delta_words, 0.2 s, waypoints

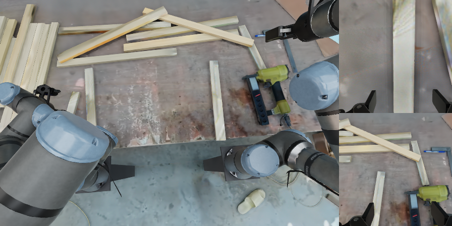R 354 478 409, -3 88 47, 99 -2 11, 88. L -546 831 242, -1 100 2, 100 1 -9, 87. Camera 895, -1 95 30, 100 1 0

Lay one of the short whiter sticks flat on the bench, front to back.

L right 2 down 10 near 7 tipnear 1 cw 1
